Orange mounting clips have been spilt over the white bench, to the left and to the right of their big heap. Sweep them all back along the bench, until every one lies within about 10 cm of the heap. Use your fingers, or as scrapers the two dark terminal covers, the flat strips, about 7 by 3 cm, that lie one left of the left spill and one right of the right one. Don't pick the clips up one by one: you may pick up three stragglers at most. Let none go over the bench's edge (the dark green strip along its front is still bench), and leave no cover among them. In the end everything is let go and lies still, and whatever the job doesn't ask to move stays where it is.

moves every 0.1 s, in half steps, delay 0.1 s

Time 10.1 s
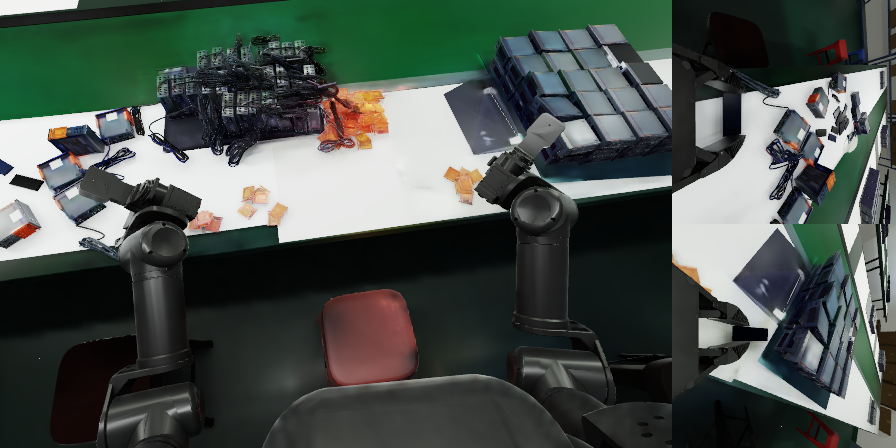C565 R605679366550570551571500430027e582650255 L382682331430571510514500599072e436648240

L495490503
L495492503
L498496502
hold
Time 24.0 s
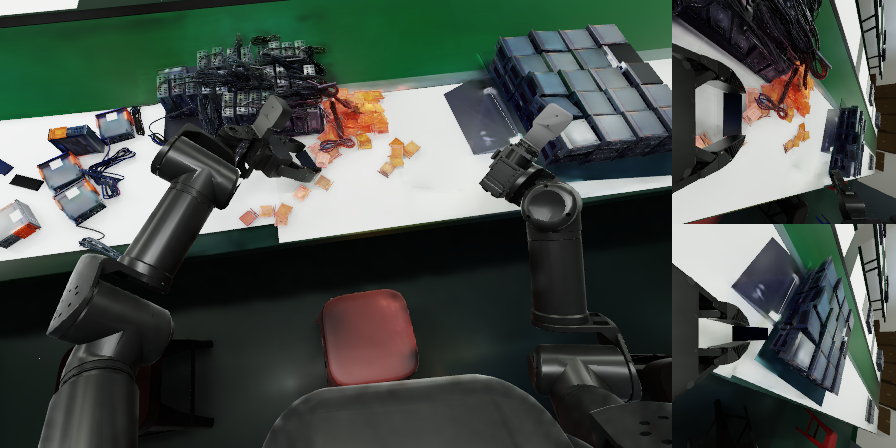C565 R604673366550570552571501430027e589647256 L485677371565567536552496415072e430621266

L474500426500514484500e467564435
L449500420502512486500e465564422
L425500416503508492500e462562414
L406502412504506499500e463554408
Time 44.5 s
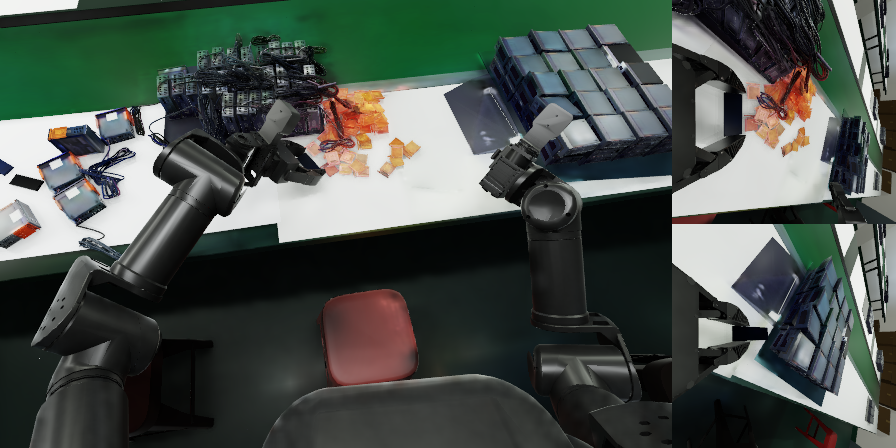C565 R604673366550569552571501430028e589648256 L485676371557569545563499422072e425622263

L329510492502492486500e443522447
L288514471502492488500e433522434
L261514445503492492500e428518423
L250514415502494500500e425510414
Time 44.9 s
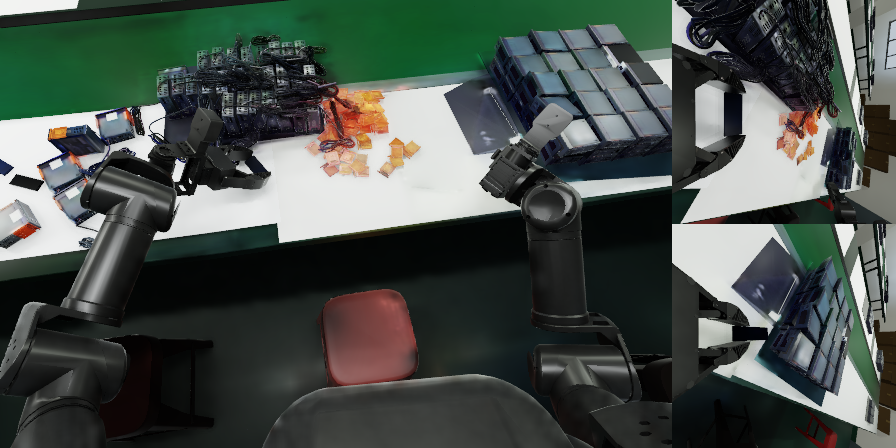C565 R604673366550569552571501430028e589648256 L456676368562563547564495423072e415625255

L257510390499498506500e431500415
L281504377497500510500e441494421
L317500381496502514500e451490430
L365498400494502511500e463488446
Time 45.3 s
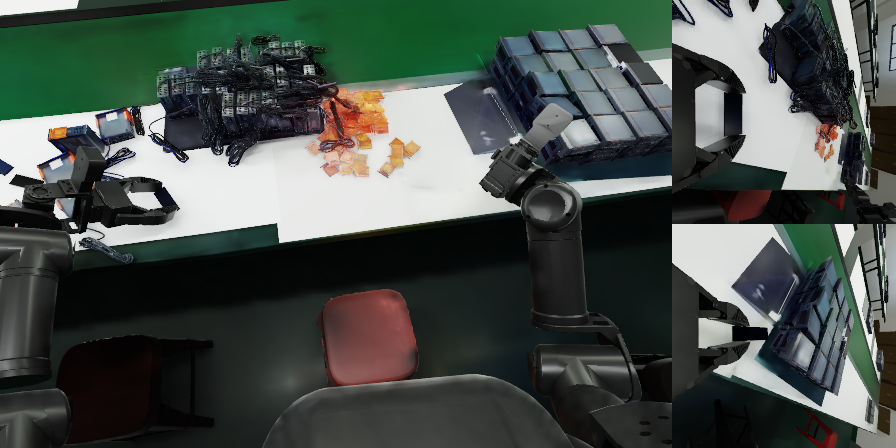C565 R604673366550569552571501430028e589648256 L403677344558566547564498423072e400625237

L422498436495502507500e478492469
L471502474e492498487
L495502493
hold
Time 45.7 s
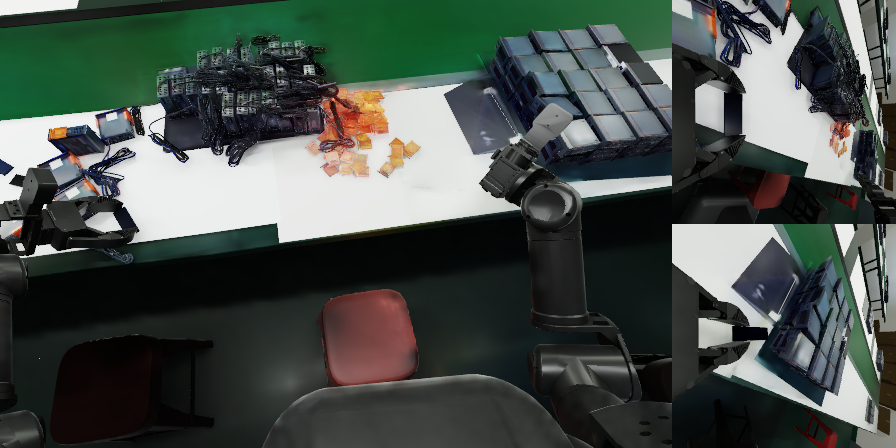C565 R604673366550569552571501430028e589648256 L388676333556570544563499422072e396623231

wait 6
R500510500500500500490 L500512500500500500490
R502522500 L500522500
R500532498 L502528502
R501532496 L504526503
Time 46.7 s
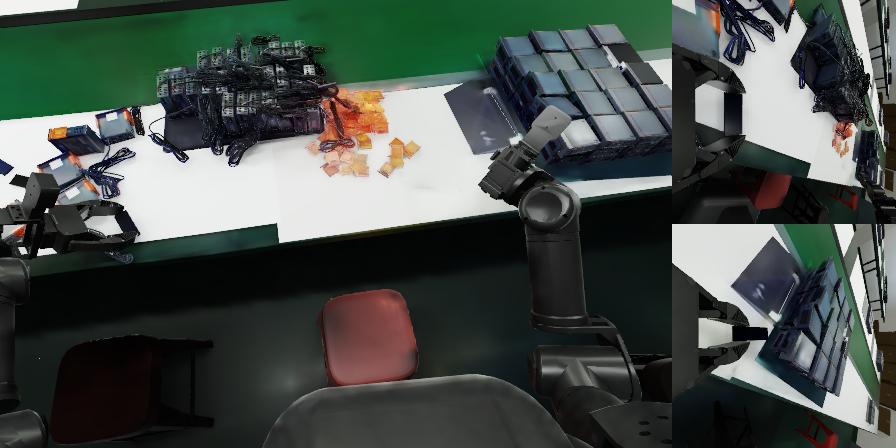C565 R604675367550569552571501430027e589648255 L388679333556570544563499422072e396624231

R500532498 L502518502
R500532498 L502510502
R500524498 L503504505502500500514
R500516498 L503502505502500500511
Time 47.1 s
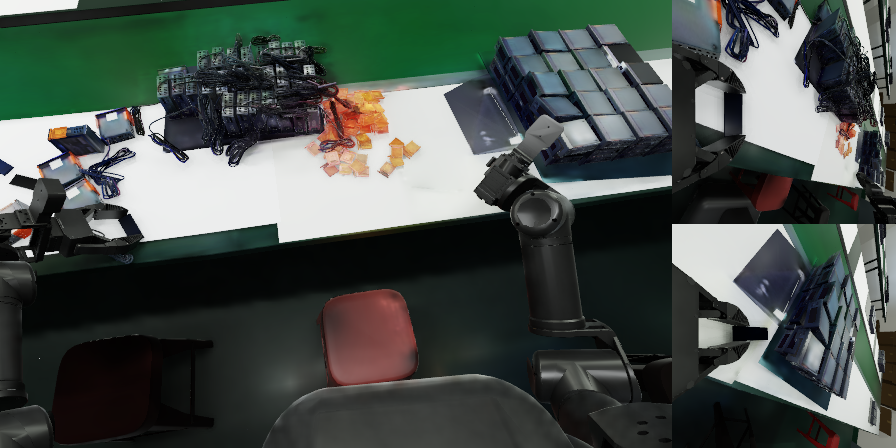C565 R604680367550569552571501430027e589648254 L388683332556570544563499422072e397625232

R500508498498500500514 L505502505500500500510
R500504498498500500510 L505502505500500500505
R500502498500500500521 L503492505
R500500500500500500516 L502482502
